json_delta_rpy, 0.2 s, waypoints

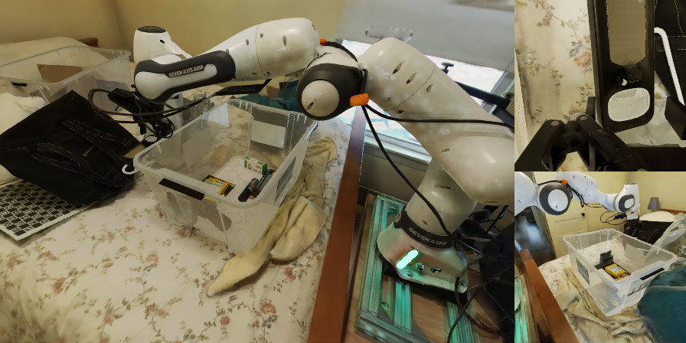R 853 47 213, 23 1 -97, 97 -1 23, 67. Camera 233 568 670, 31 -73 -62, -90 -44 7

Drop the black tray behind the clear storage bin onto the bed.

{"arm": {"position": {"x": 6.4, "y": 6.5, "z": 1.7}, "rotation": {"roll": -0.4, "pitch": -1.5, "yaw": 0.5}, "grip": 0.95}}
